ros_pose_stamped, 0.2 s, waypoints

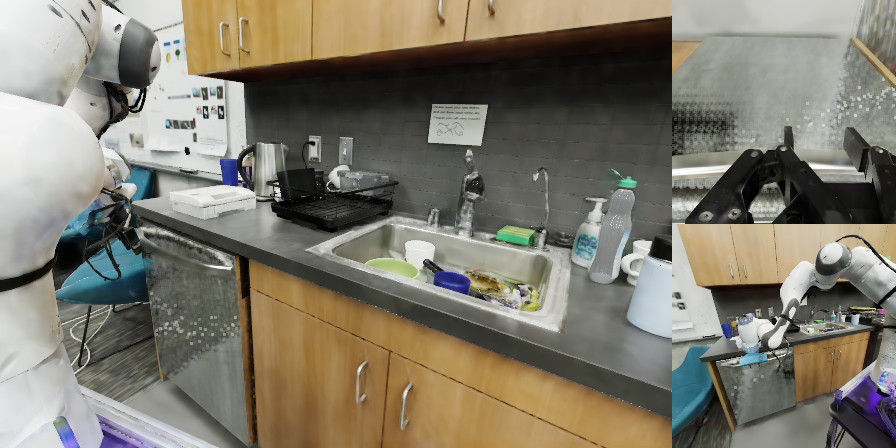R 474 -520 -64, -6 -34 -94, 96 -26 4, 51. Camera -411 143 306, 32 -90 -28, -94 -34 3
pose: {position: {x: 0.4738, y: -0.5204, z: -0.0644}, orientation: {x: 0.784, y: 0.595, z: -0.129, w: 0.120}}
gripper: {position: 0.0508}

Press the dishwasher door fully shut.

pose: {position: {x: 0.4595, y: -0.4909, z: -0.0430}, orientation: {x: 0.788, y: 0.592, z: -0.136, w: 0.100}}
gripper: {position: 0.0878}
